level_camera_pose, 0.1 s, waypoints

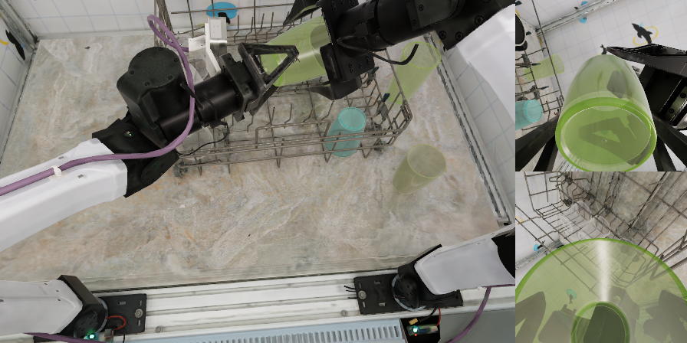R 68 362 369, -57 73 37, 36 63 -69, 96. L 38 363 345, 86 -3 51, 15 -94 -29, 70. Camera 686, 0 90 44, 100 0 0
R517591342443573537536563431096 L509591336586497551515406471070

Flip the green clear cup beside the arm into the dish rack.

R526581337442573536536563431096 L503590332586496551514406470045
